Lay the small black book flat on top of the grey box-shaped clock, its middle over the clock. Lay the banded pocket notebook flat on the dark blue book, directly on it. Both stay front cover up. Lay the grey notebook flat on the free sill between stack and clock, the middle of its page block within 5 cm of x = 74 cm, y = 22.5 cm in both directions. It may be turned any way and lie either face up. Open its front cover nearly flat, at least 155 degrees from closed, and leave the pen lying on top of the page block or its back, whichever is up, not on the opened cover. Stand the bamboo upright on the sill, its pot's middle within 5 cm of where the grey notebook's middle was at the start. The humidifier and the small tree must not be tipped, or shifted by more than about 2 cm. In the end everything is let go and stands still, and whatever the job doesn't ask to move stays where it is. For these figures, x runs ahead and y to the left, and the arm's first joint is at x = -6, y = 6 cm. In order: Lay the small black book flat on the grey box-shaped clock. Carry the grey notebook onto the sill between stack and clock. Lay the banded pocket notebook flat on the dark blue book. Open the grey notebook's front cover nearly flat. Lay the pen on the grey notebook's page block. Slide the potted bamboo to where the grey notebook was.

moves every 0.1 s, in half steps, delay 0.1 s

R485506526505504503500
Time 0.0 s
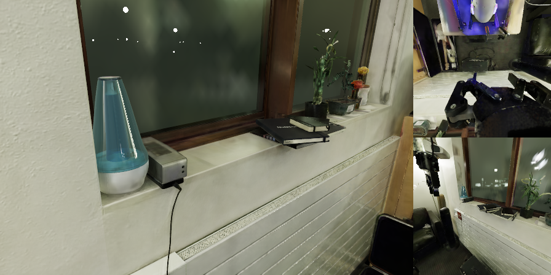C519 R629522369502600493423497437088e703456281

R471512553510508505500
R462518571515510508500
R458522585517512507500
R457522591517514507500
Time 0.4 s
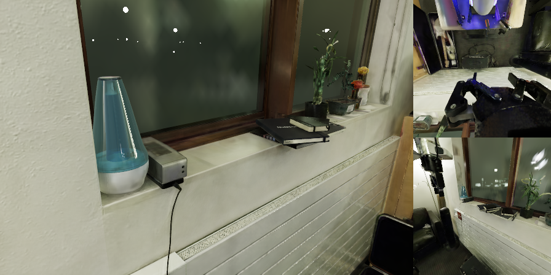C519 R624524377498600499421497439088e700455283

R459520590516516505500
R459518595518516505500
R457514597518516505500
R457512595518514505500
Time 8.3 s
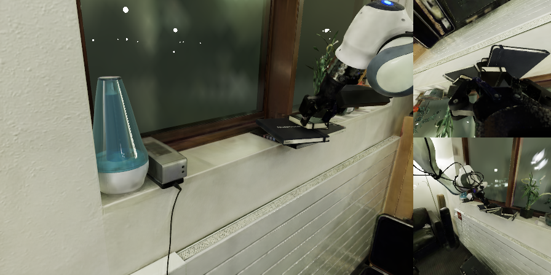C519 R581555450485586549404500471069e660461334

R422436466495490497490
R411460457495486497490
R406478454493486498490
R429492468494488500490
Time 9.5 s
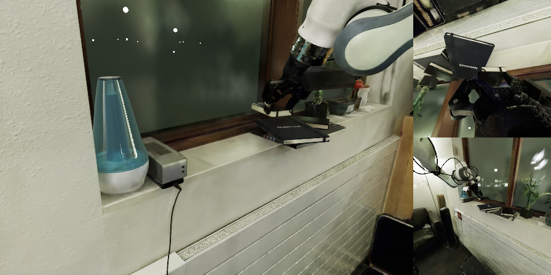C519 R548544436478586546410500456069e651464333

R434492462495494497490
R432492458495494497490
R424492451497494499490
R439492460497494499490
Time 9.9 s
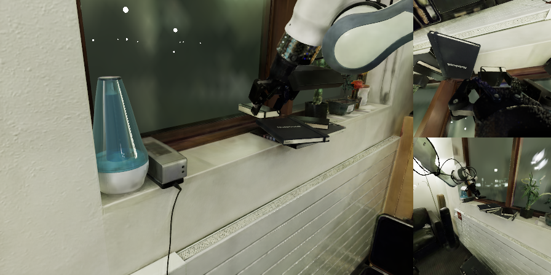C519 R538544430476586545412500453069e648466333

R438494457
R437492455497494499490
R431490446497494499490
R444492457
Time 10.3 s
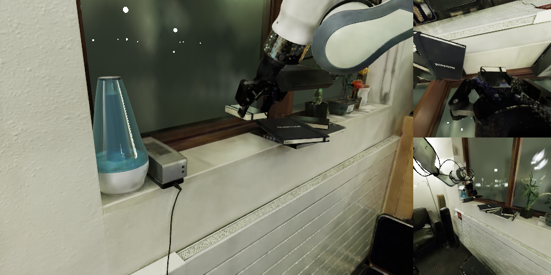C519 R529543422474586543414499449069e645467333

R444492455499496496490
R441492452499496496490
R432490444499494498490
R444492455
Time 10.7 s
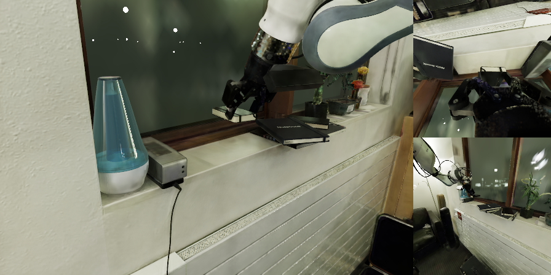C519 R520543415473586542416500446069e641469332

R443492451499496498490
R440492450499496496490
R435490447499496496490
R444492455
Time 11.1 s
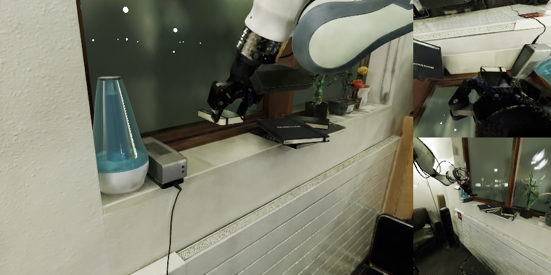C519 R512542406472586542417500444069e638471330

R450492461497496499490
R456494468
R462494472
R467494475499498498490
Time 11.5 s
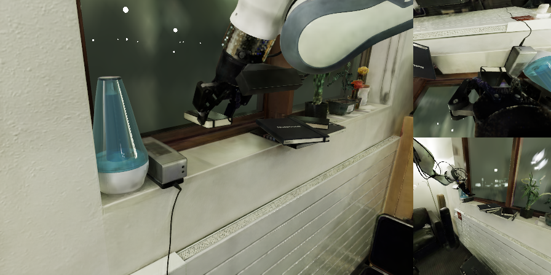C519 R505542401470586541419500442069e634474330

R469494476
R475494481
R479492481
R483492485499500498490
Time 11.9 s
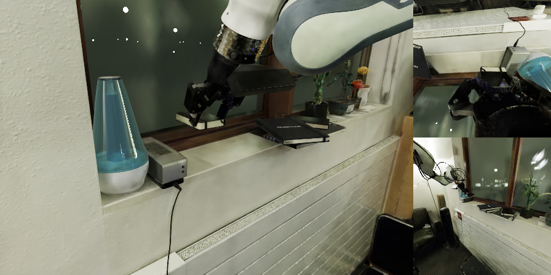C519 R502542398470586541419500441069e632475329

R483492485
R483494485497498497490
R488496487
R491496490
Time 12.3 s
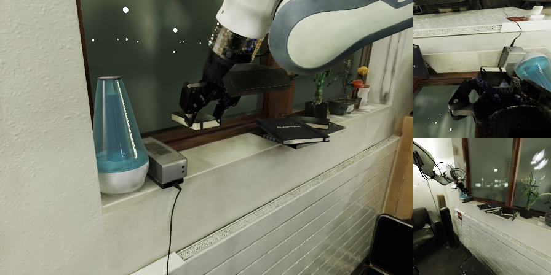C519 R499541396470586541420500440069e631476329

R494496494
R496496493
R498496492
R498494492
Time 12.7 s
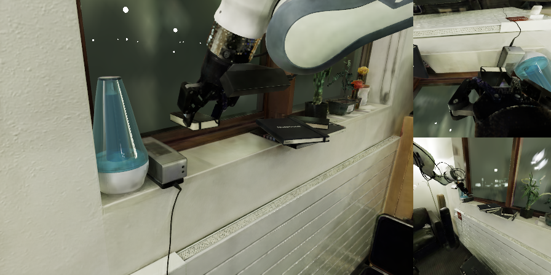C519 R499542396470586541420500440069e630477329

R498494494
R497496497
hold
hold
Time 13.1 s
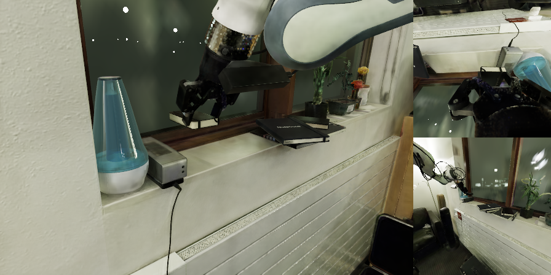C519 R498540395471587540420500441069e630477329

hold
hold
hold
hold
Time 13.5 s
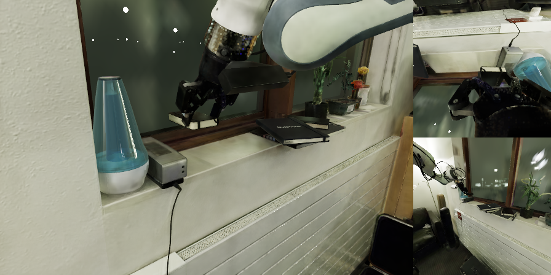C519 R498541395471587540420501440069e630478329

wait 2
R479512481
R458522465
R455524464501502502490
R442530457
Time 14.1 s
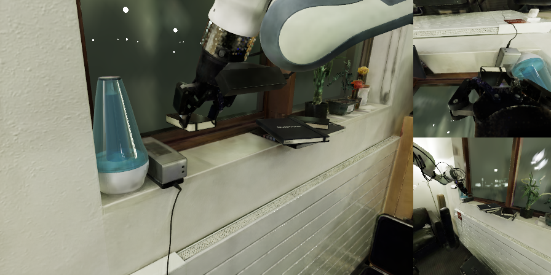C519 R495543392470587539421500439069e628480329

R439530460503506501490
R444524469503508501490
R449524478504508501490
R458522488505508503490
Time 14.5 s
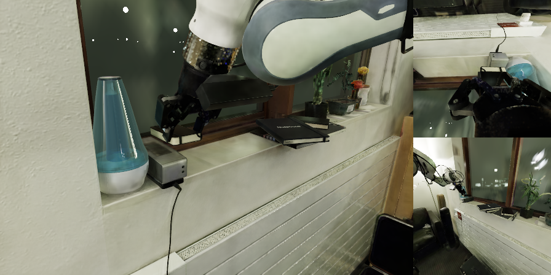C519 R489547385470588537421499438069e623485328

R467520496507508502490
R477520501507508502490
R485518505507506502490
R489516506509506501490
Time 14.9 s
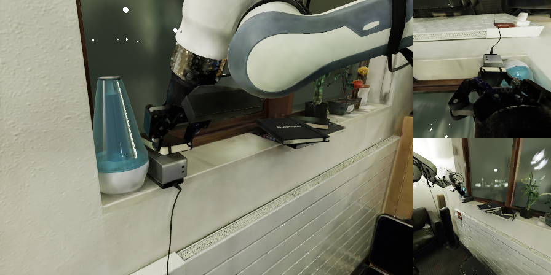C519 R484551383470588536421498439069e619489328

R494514508509506501490
R494514508509506501490
R494514506509506501490
R494514506507506502490
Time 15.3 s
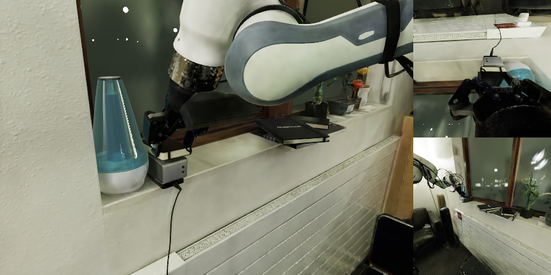C519 R484553383471588537421499439069e618491328

R494514506507506502490
R494512506507506502490
R494512506507506502490
R494512506507506502490
R495512506507504502490
R495510506507504502490
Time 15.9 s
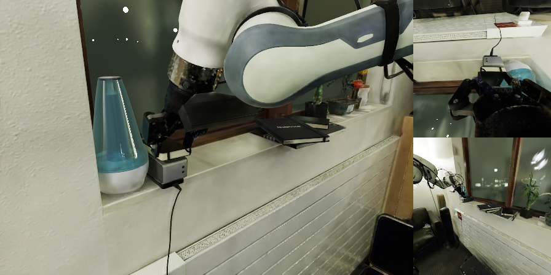C519 R484554383471588538420499440069e618491327

R497508505
R499506503
R501504502
R501504502
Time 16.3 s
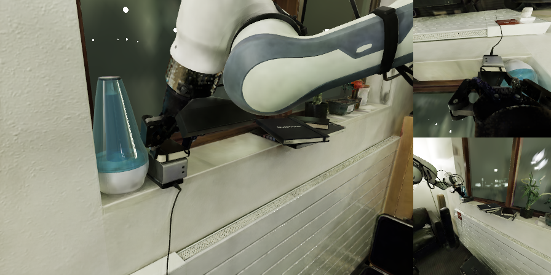C519 R483554383471587540419500441069e617492327

R501504502500500500514
R501504502500500500512
R500504500500500500512
R500500500500500500505
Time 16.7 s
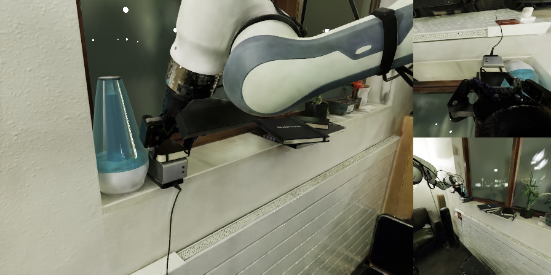C519 R483555384471587540419500441078e617492327

R501492497
R501484497
R501484497
R503486497
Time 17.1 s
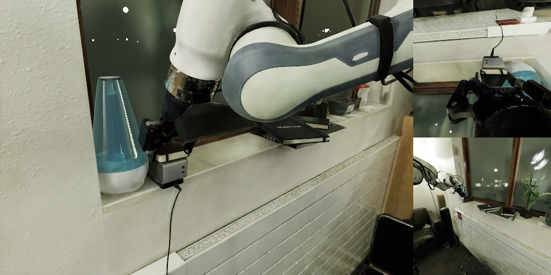C519 R483556384471587540419500441080e617493327

R505490496
R505494496
R505498496
R508500498
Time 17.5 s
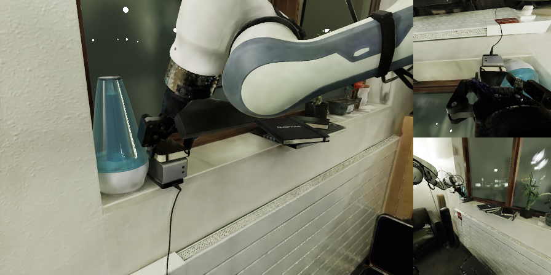C519 R482555384470586541419500441080e617492327

R508502498
R508504498
R506502498
R506502498
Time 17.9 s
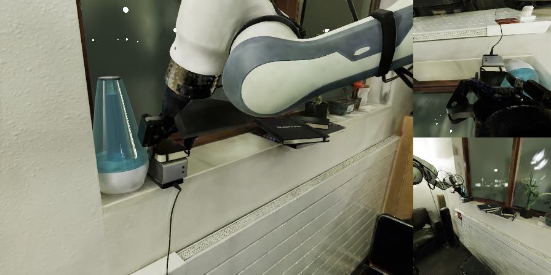C519 R483555384471587541419500442080e617492327

R503502497
hold
hold
hold
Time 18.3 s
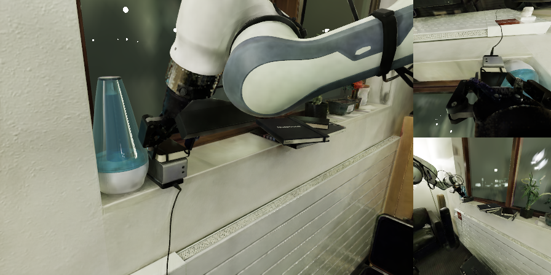C519 R483555384471587541419500442080e617492327

R510470486
R521440472
R541422470499498504500
R561416472498500507500
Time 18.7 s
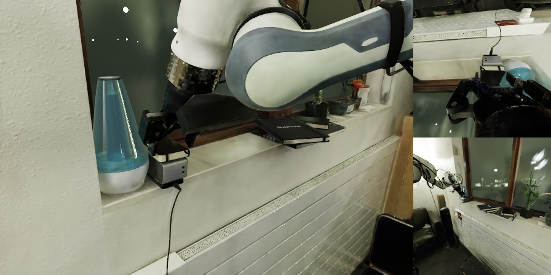C519 R484551382471587541419500441080e619489326

R582438493495500512460
R595464510491500519460
R603486522490500522460
R609498526487500525470
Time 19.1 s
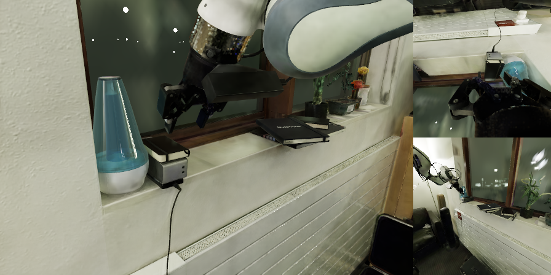C519 R493540381466585541420496440062e629476324

R608500523487500525479
R607496519487498525489
R580492508491498519500
R577488511491496519500
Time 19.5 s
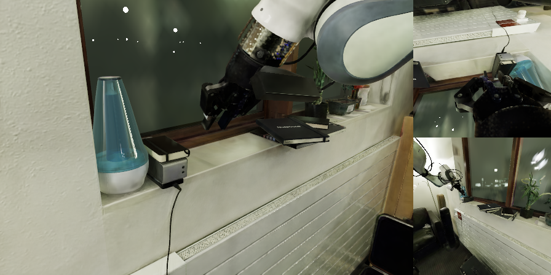C519 R508540387457582537420485442037e643465324

R576484514492496521500
R583482522491496524500
R564482524494498521500
R567480527496498520500
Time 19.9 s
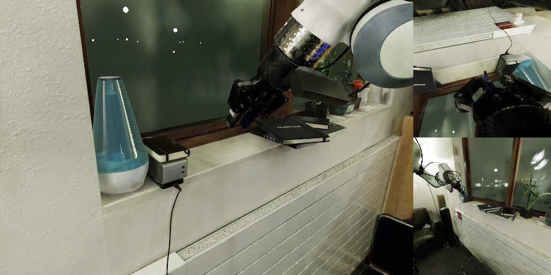C519 R521540389449580533423475442037e653459321

R570478528496498522500
R577478532496498526500
R562478531498498521500
R563476535500500519500
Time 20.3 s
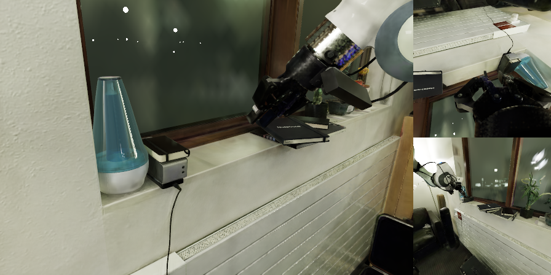C519 R532540392441576529426465443037e660456318

R542476527500500515500
R546474532502500518500
R533476532503502516500
R546476540502502518500
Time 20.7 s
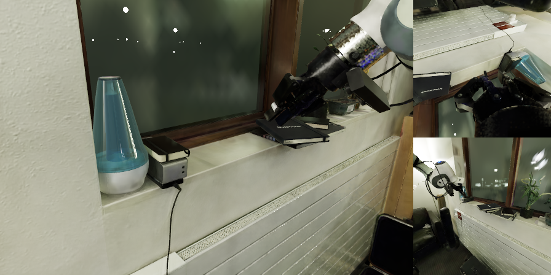C519 R539539394437573527429459443037e664454314

R534478535500502515500
R547476544500504519500
R559476546498504521500
R571476551495502525500
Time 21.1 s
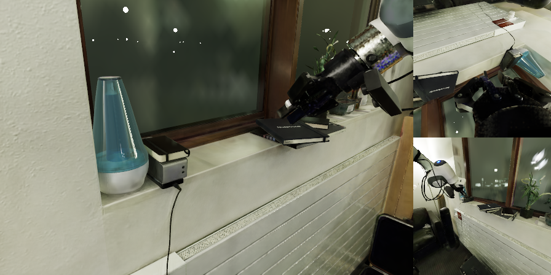C519 R547539398432568527431453445037e667453312

R551476543497502518500
R554474546496502520500
R555474548495504523500
R567478552493504525500
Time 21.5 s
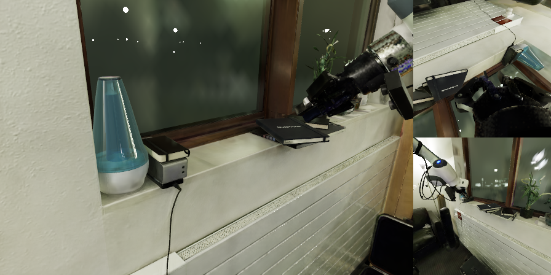C519 R558539403427564525434445448037e671452310

R550478547496504520500
R554478550496506520500
R554478552495506523500
R562480558493508525500
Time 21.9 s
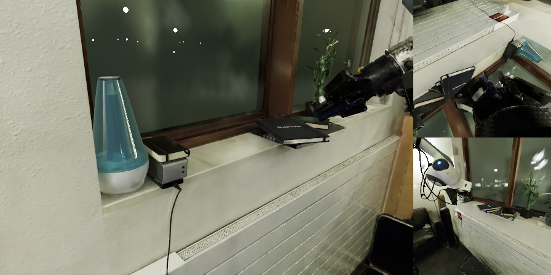C519 R567539408423559524438437453037e674452309

R548480552496506520500
R552480557496508520500
R553480561495510523500
R563482566491512526500
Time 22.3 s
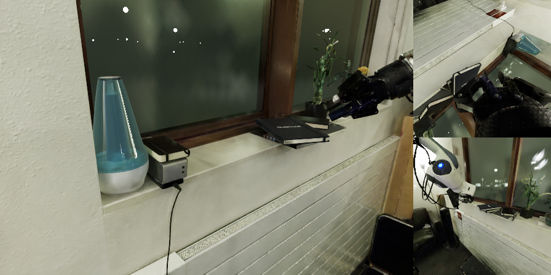C519 R576539413419554524442431457037e676451309

R548482558496510520500
R551484563494510521500
R551484570493512523500
R560488577491514524500
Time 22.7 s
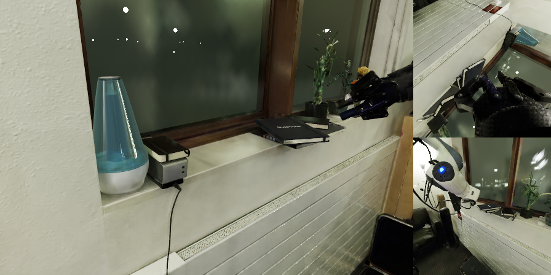C519 R585540419416548524446423464037e678451310

R548490571493512519500
R549496577493512519500
R551498582491514519500
R561502592488516523500
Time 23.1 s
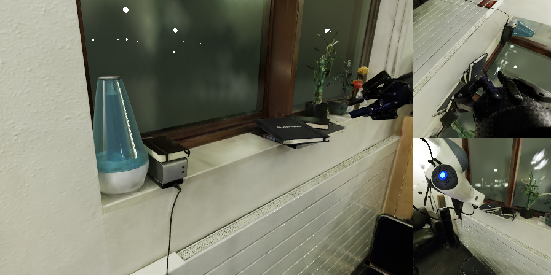C519 R595540425413541525453416472037e679452313

R547500584491514519500
R549500589491514519500
R549498596490516520500
R558498605488518523500
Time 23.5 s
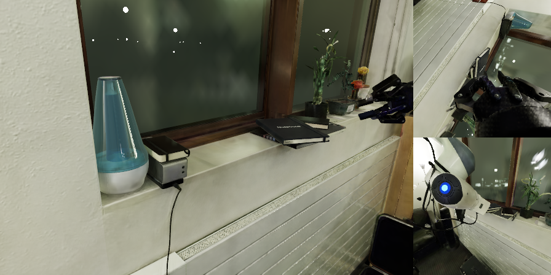C519 R604542431411536527459411480037e679452317

R545496595491516518500
R548504600491516518500
R548508604490516520500
R551512608488516523500
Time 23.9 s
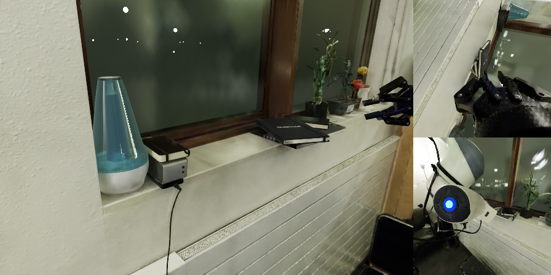C519 R611543437410531530464407487037e679453322

R554524617488516523500
R554534624488516523500
R546534618491514519500
R538544620493514519500
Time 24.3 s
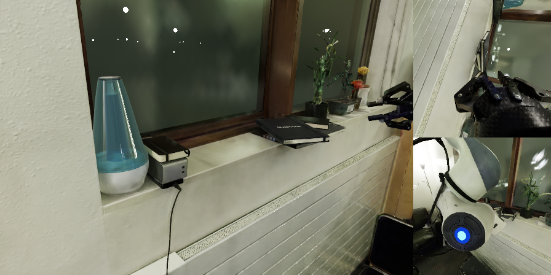C519 R618546446408524533474404496037e679456331

R531546618493512519500
R526546616495512516500
R520536596498510513500
R518530591499508511500
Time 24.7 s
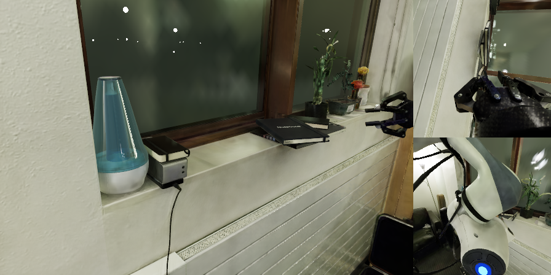C519 R623554456408517536482402501037e678462343

R516524583499508511500
R517522581499508509500
R518520576499508509500
R517518572501508508500
